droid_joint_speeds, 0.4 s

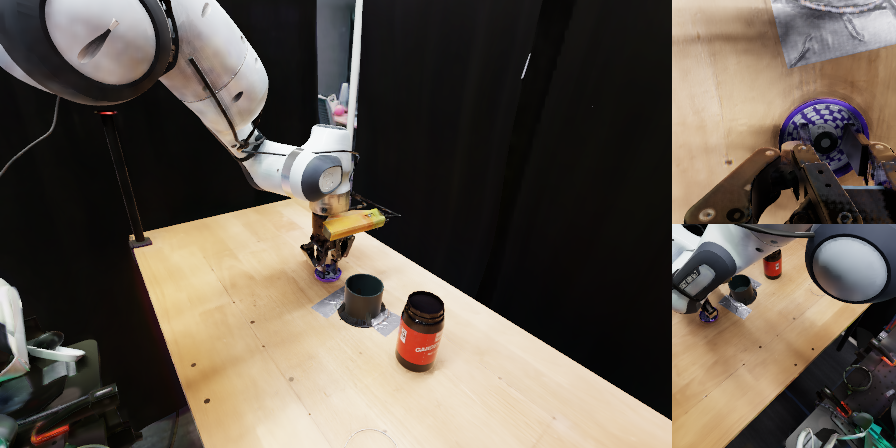R joints 18 50 4 -85 -6 135 -66, 667 250 15, 0 -1 -100, -100 1 0, 26. Camera 307 -316 487, 49 74 -46, 84 -54 4

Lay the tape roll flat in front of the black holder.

[-0.03, -0.34, 0.02, -0.27, 0.03, -0.10, -0.02, 0.58]
